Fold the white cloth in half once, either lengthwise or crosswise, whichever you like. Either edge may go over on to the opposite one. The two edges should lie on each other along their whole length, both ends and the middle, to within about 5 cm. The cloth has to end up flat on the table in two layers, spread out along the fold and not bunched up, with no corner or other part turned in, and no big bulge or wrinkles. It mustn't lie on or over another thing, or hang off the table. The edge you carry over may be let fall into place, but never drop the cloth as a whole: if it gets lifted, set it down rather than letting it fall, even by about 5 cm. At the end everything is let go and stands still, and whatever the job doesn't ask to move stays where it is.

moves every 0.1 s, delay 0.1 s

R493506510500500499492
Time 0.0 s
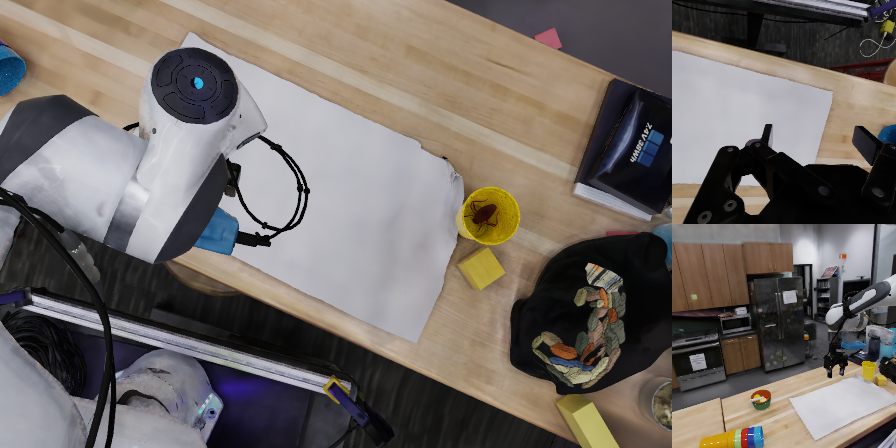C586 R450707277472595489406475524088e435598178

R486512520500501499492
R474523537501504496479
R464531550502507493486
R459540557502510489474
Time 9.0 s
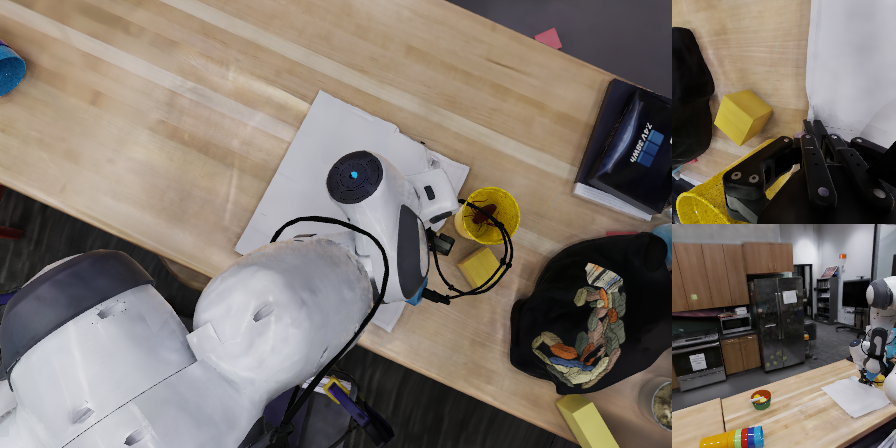C586 R540758257537591480418542539009e468608227

R501503503
R500502502
hold
hold
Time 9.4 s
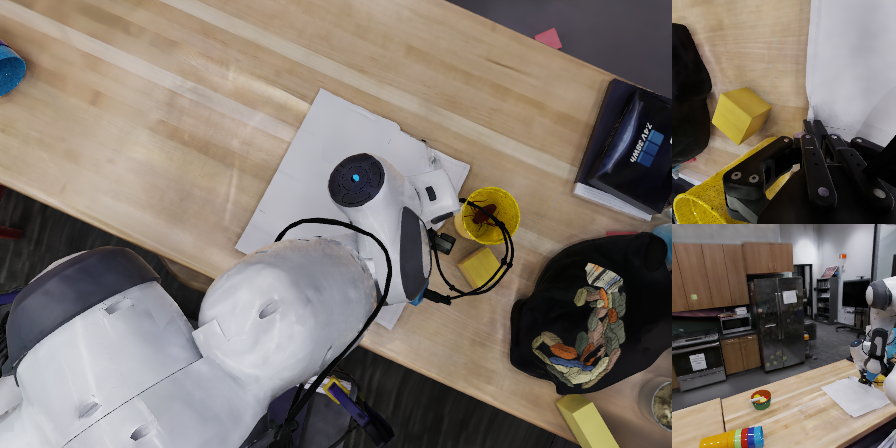C586 R541759258537591481418542540009e469608227

hold
hold
hold
R499499501500499500522
R499498501500499500522
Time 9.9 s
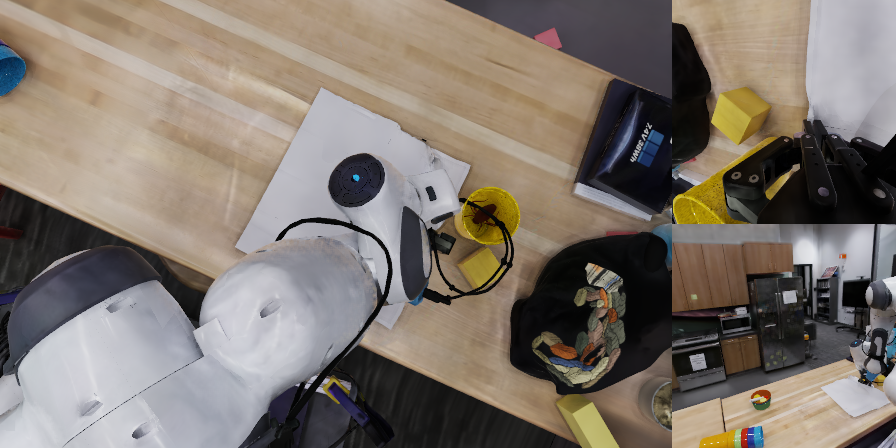C586 R541759258537591482419542540009e469608227

R493485503500500500521
R487470506500500500511
R476445511501500502500
R466424512501500505500
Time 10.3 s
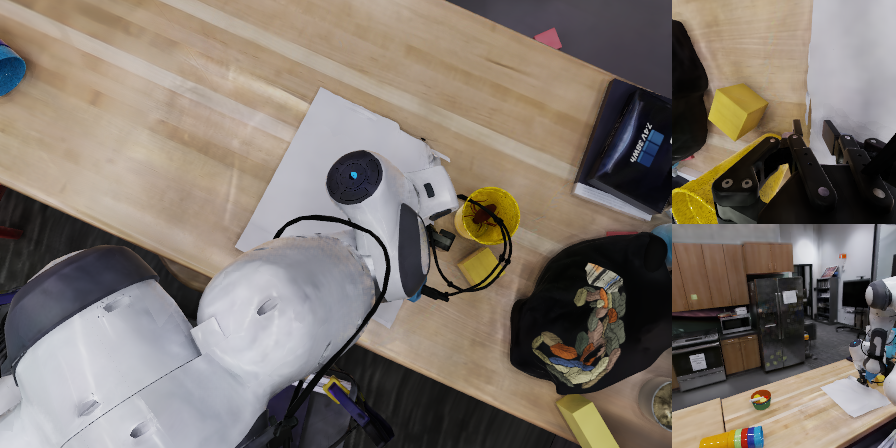C586 R540758261537591483419541541031e467607226

R459417508504499512522
R461431499504498513522
R459436495507497519520
R465457490505497516510
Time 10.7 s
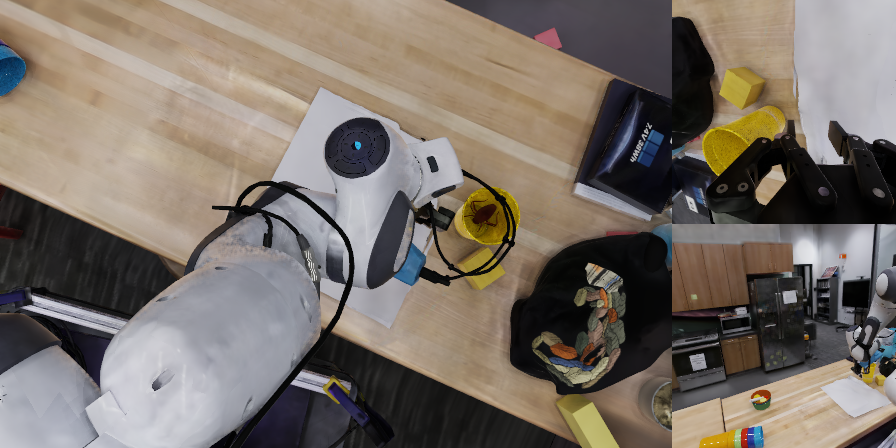C586 R534739268529595487416532544048e456600216

R461456496507497520529
R456451501509497524528
R455450504509496521530
R460448506508496516521
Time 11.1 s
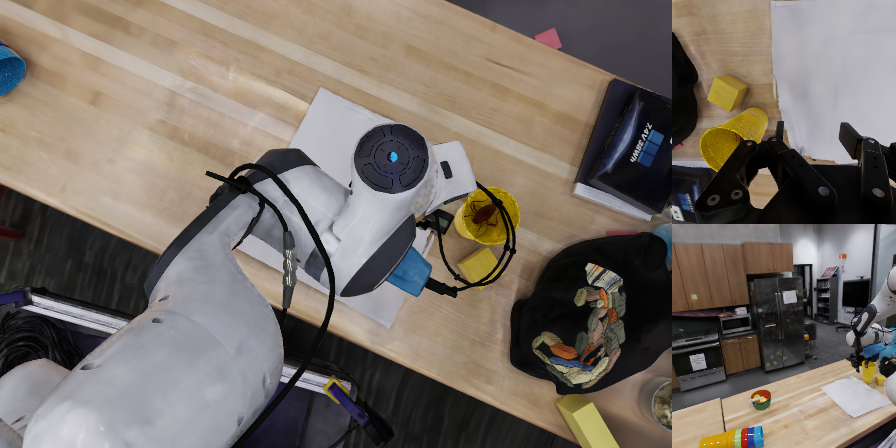C586 R526728269512599494413513547070e448597207

R468462503506496511511
R475476500504496508500
R481487497503496506500
R484493496502497505500
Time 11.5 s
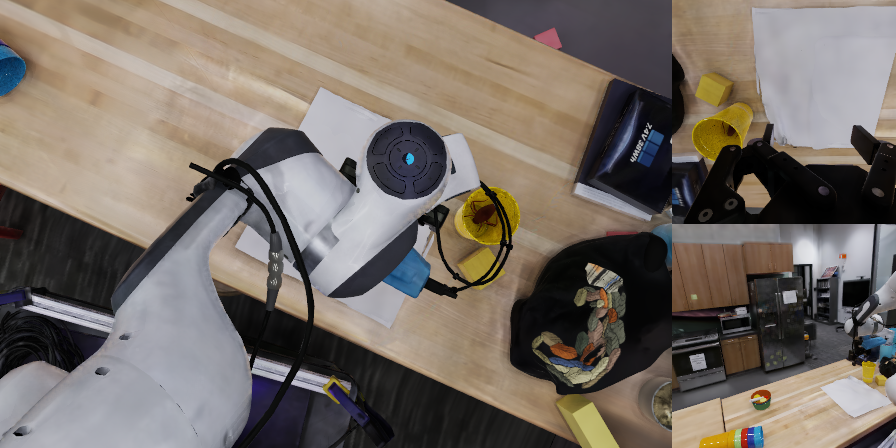C586 R521718271505600498412505546086e443596200

R485494495502497505500
R485494495502497505500
R488494496502497504500
R491494497501498502500
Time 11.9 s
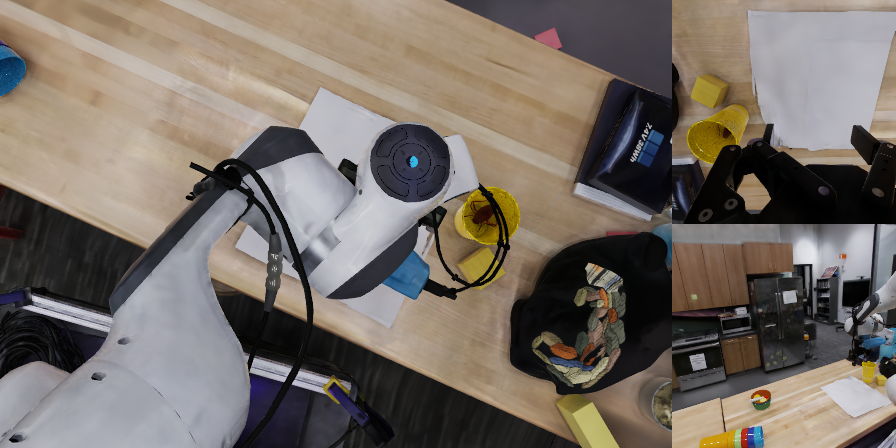C586 R519718271502600499411502546086e443596199

R494496497
R496499499
hold
hold
